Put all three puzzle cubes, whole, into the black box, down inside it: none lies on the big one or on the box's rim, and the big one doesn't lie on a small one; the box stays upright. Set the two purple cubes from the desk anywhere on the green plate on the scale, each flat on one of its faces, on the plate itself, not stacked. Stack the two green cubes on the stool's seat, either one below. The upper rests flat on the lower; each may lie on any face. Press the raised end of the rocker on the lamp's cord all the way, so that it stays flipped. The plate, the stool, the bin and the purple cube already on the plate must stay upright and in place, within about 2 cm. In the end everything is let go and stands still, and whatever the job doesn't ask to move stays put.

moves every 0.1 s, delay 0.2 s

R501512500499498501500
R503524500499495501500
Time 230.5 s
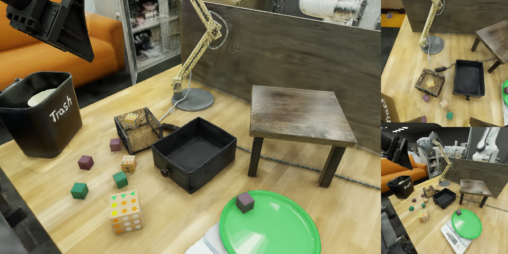C537 R452539353548567557577500436075

R503550500495488503500
R502575495490483506500
R502590495487475507493
R501597496485470508493
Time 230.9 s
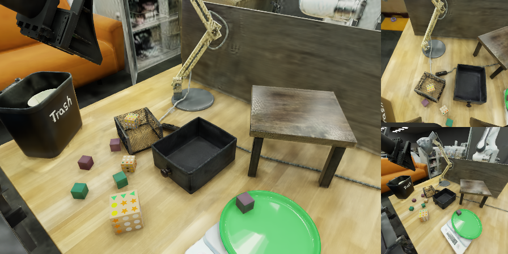C537 R455543355547564561580499440075

R498599495484466508495
R496596496486464507500
R496590495488467505495
R496585494490470504500
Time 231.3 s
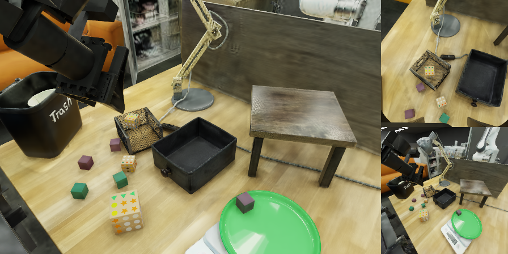C537 R459570355527574561592498462063

R494569493492477503500
R493556492494483503500
R492536491496489502500
R491524490497494503500
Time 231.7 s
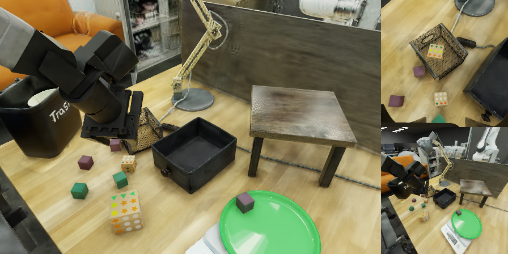C537 R461592355509580559599498488060

R491517490497497503500
R491516490497498504500
R490517489497499504500
R490516489497499504500
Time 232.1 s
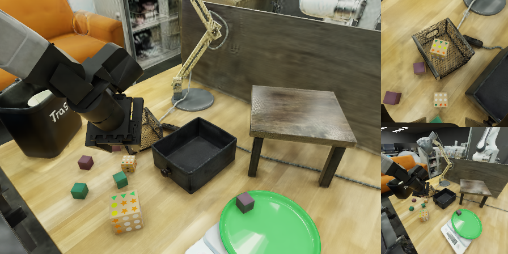C537 R461596356506580559600496494060

R491515491497500504500
R495509494498500503500
R498504497
hold
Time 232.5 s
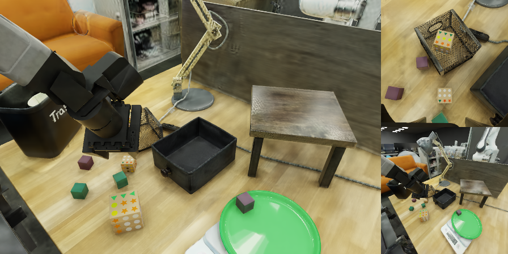C537 R459599354504582558600499495060

hold
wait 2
R499508506
R500516512
R500525519
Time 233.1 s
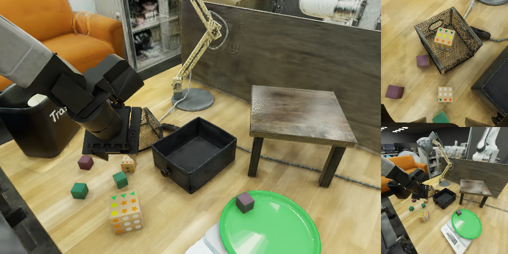C537 R459600353503582558600499495060

R499528523
R500523523
R504517521
R508508520501502497500
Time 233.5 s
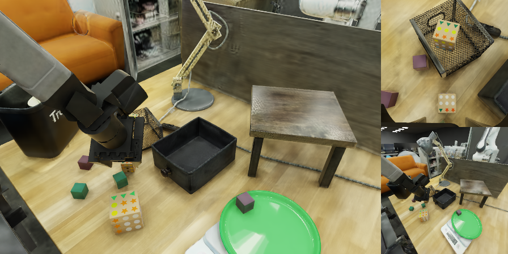C537 R458609357501582557600502496060

R511503521501502496500
R510498517501502497500
R509495514501502497500
R509494512501502497500
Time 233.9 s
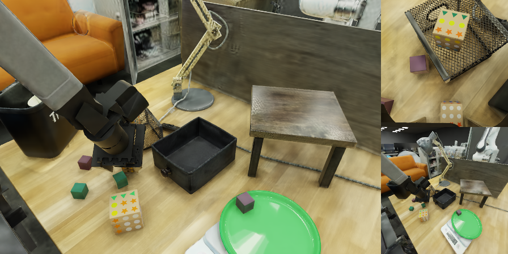C537 R457615359500583556600503496060

R508494512501501496500
R508494512501501496500
R508494512501501496500
R507495510502501497500
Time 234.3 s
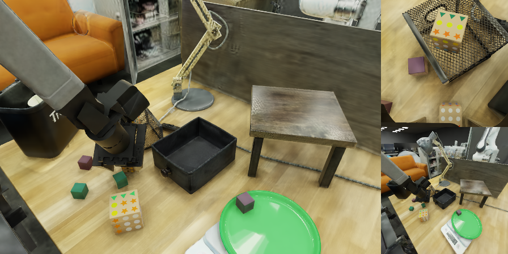C537 R457615360500583556600503496060

R505497505
R502499501
hold
hold
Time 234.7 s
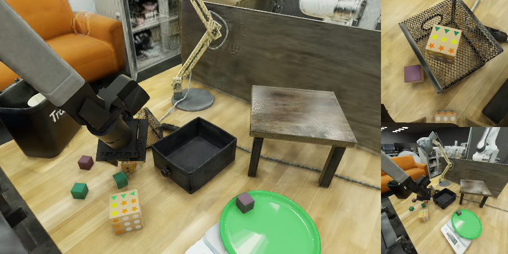C537 R459614363503582557600500495060

R500500500500500500460
R500500500500500500460
R500500500500500500467
R500500500500500500487
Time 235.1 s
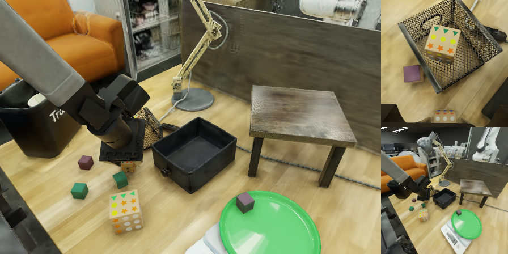C537 R459614363503582557600500495037

R500500500500500500488
R500500500500500500488
R500500500500500500488
R501482501501500499490
R503464503502501498490
R509441502502507498490
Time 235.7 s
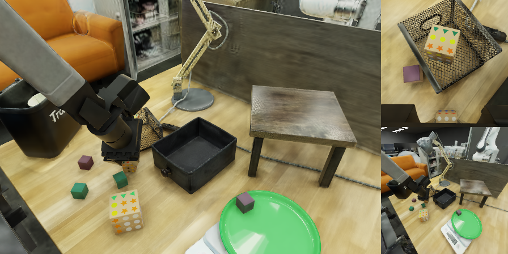C537 R459614363503582557600500495027

R518420505504512496490
R537414507506519494490
R548419504505524495490
R559443499503528497490
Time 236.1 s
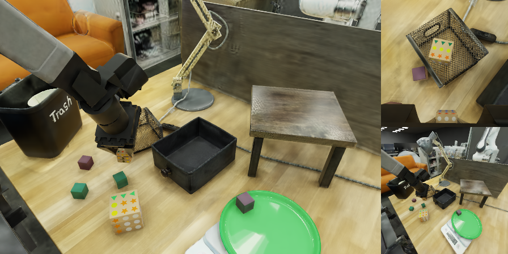C537 R460600362504584554599502488027

R565463495501529499490
R569490499500530500490
R568515502499530502490
R560541506498530504490
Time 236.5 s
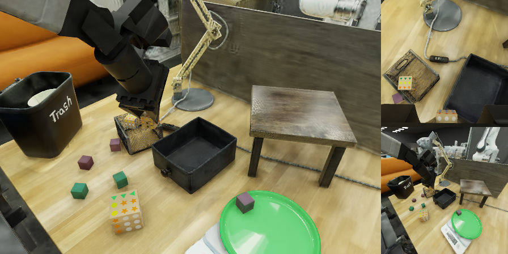C537 R479581365523580555593499464027

R557552511499530503490
R547553513499526502490
R538549513500522501490
R528537510500515500490
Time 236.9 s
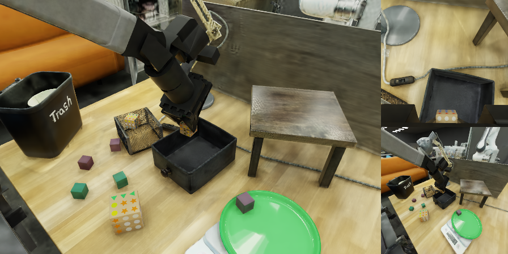C537 R498594371535582546580500440027

R521527509500509500490
R515517506501505499490
R512512505501503499490
R507507502
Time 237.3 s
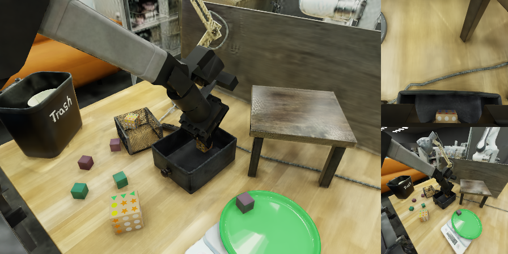C537 R507608374540583539570500429027

R505504500
R503501499
R503500499
R502501499
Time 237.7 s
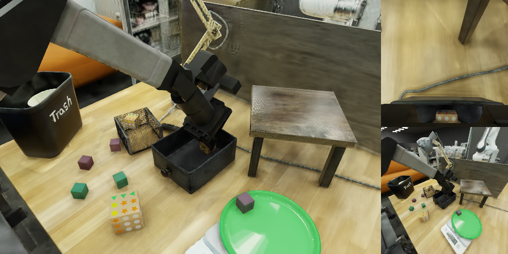C537 R509610375541582539569500428027

R501502499
R500502499
hold
hold
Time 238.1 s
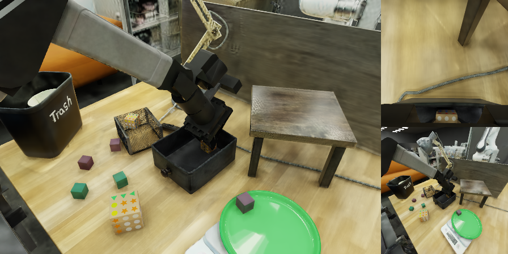C537 R509610376541582539569500427027

hold
R500499500500500500516
R500499500500500500516
R500500500500500500513
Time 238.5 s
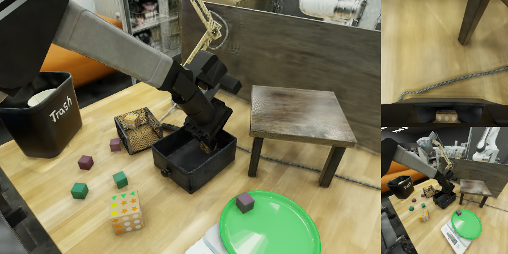C537 R509611376541582539569500427027

hold
hold
hold
hold
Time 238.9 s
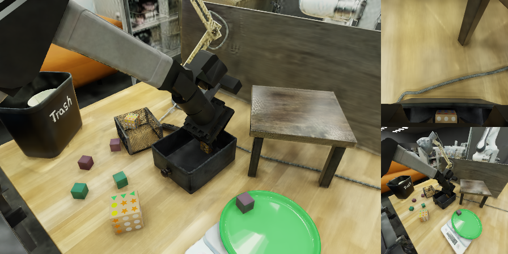C537 R509611376541582539569500427041

R499481499501500499500
R499462499502500498500
R495445496502499498500
R494427496503498496500
R484421499504493495500
R470428500504489495500
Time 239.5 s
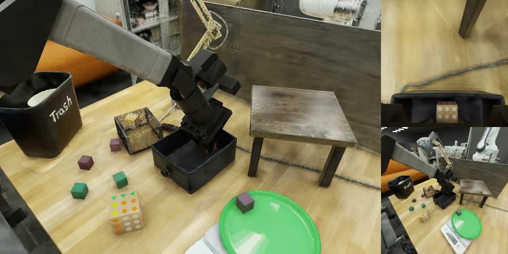C537 R507610374538585537569501427041

R447450500502482498509
R426468503500476500509
R414480508500471501510
R412482511501469500500
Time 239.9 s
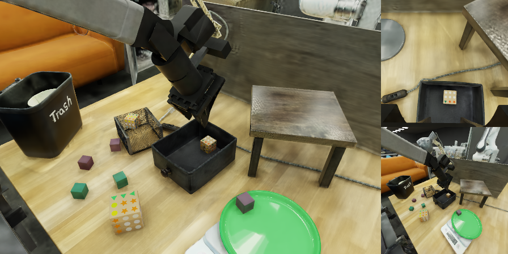C537 R499588372539582541574499432049

R419482512503472499507
R425483511504475499500
R440487508504482499500
R452491504503487499500
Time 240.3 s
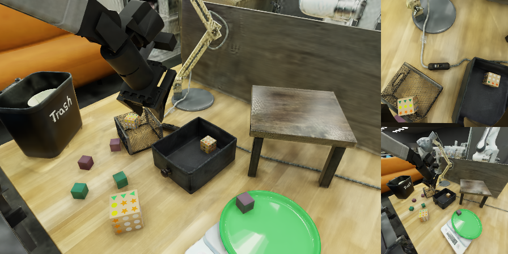C537 R472586375524584548589500455058

R472492501503492499500
R484492498502495499500
R492490498503497499500
R494490498503497499500
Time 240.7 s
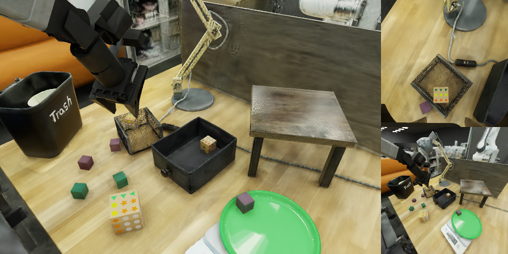C537 R459586377518584552594500466059

R494490498503497499500
R493490498503497499500
R495491499502497499500
R496495500
R497499500
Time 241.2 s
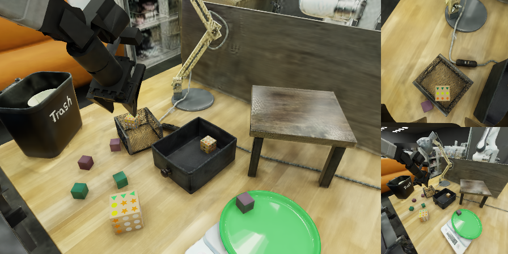C537 R458584377518583553594500467059

R497502499
R498501499
hold
hold
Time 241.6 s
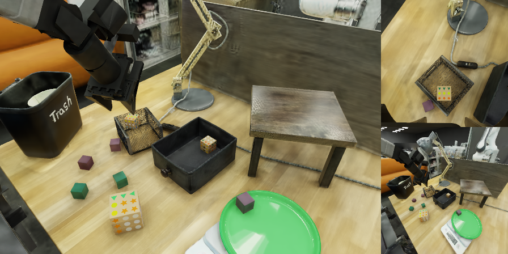C537 R457583377518582554595500469059

hold
R501509506
R502517512
R505529519
R506542520
R507543518497502502500
R509533518498503501500
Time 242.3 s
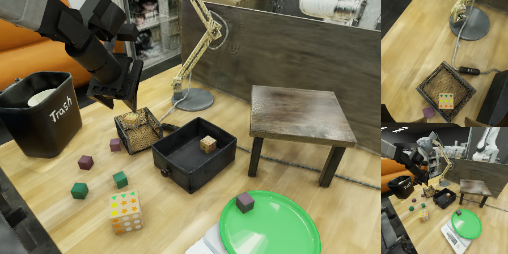C537 R457586381518581556596499471059

R511521517500503500500
R512516516501503500500
R510512511500503500500
R508511507499503500500
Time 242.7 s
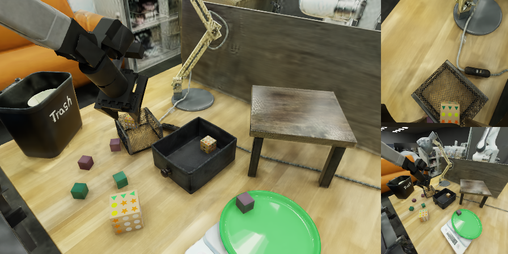C537 R457595384516582555596500472059

R507509506499503500500
R507508506499503500500
R507508506499503500500
R507508506499503500500
R505508503
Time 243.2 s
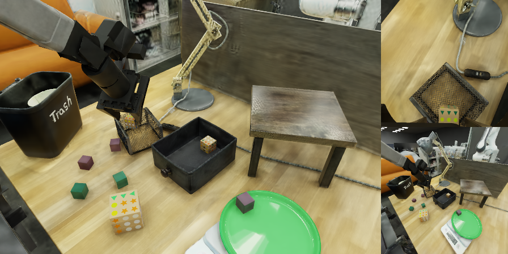C537 R459596386516582556596500472059

R503505501
R502501501
R502499502
R501499501
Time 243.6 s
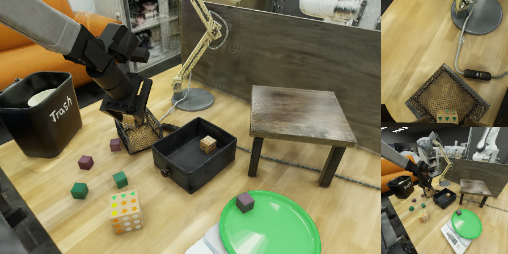C537 R459598387516582554595501470059

hold
hold
hold
R499501499500500500460
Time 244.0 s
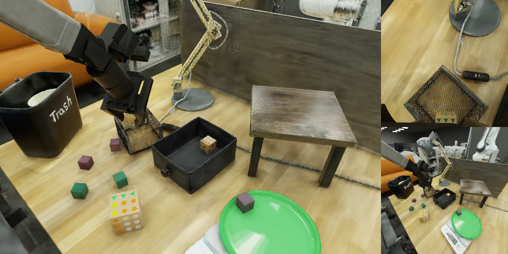C537 R460598387517582555595500469059

R500501499500500500460
R499501499500500500468
R499501498499500500487
R499502498499500501488
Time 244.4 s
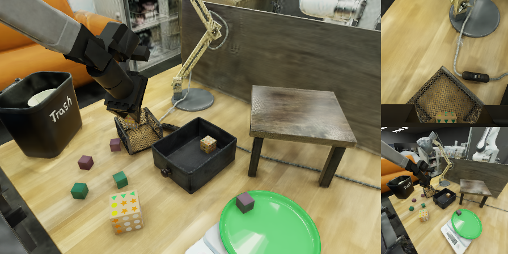C537 R460598387517582555595500469027

R499501498500500501488
R499485495501500500490
R498469491502500499490
R507459479502504499490
R518451471503507498490
R540457461503514497490
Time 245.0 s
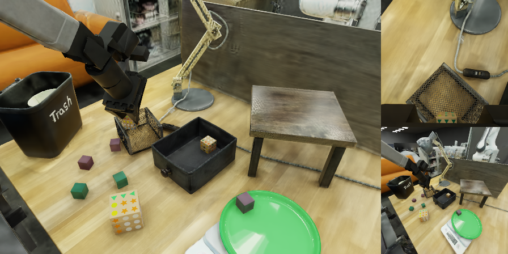C537 R459596386516583553595501469026

R557470451502519498490
R567491452501523500490
R571502458500524500490
R569516476501523499490
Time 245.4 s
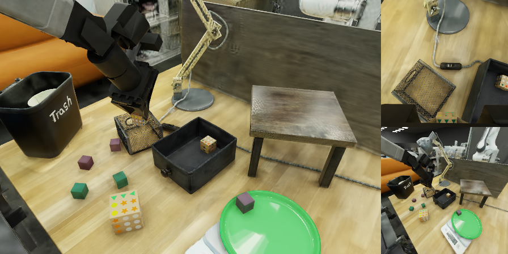C537 R471587374525582551590501456026

R564533486500522500490
R549543498500518501490
R539544505500515501490
R529533509501510499490
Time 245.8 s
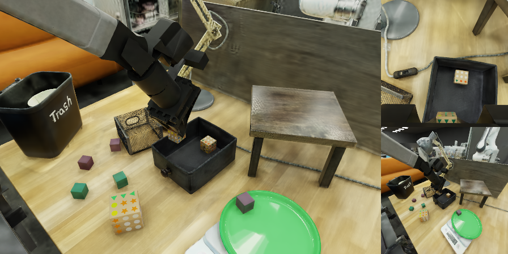C537 R492595366536582544577500436026

R524523509501507498490
R519512507501504498490
R517507507502503498490
R513502505
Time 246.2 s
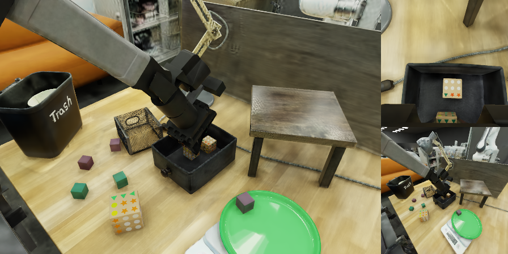C537 R499608369539583539571500429026

R510499502
R507498500
R507498500
R507498500
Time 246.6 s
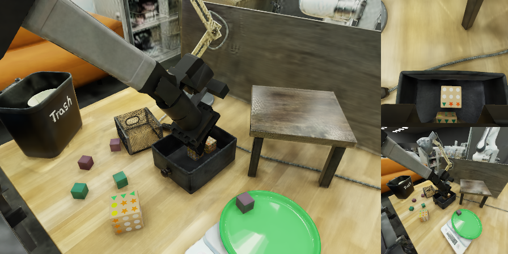C537 R501610370540583539570500428026

R507498500
R506498499
R505499498
R504499498
R503500498
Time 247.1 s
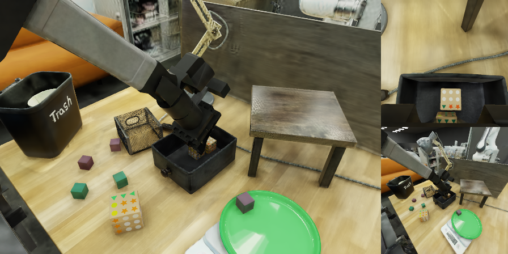C537 R502610371541582540570500428026

hold
hold
hold
hold
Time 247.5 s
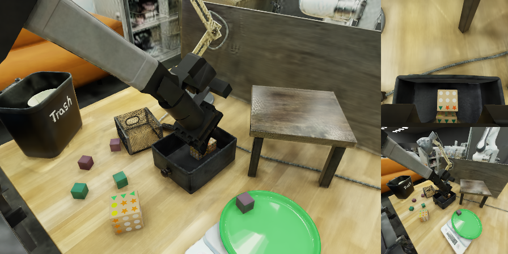C537 R503610370541582540569500428026

R499500500499500500516
R500500500500500500516
R499500500500499500513
hold
hold
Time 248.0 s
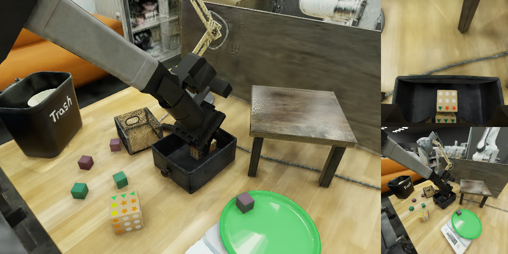C537 R503610370541582540569500428044

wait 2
R498483499500500500500
R498465499501500498500
R496448496
R497430497503501496500
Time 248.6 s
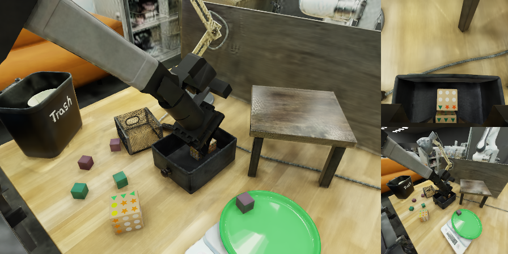C537 R502610369540583539569500428040

R490428489503504496505
R483438481502507497505
R466459464499513501510
R453477450497517504507
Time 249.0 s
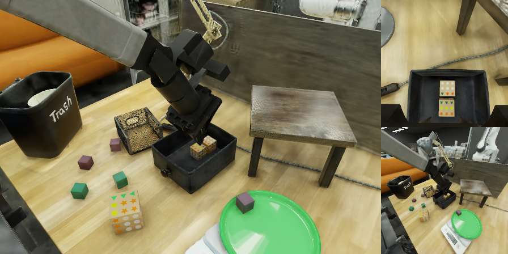C537 R499596367540583538568500427044

R446489442496522506512
R446491441496524506507
R448493442497525504512
R449496442498526503506
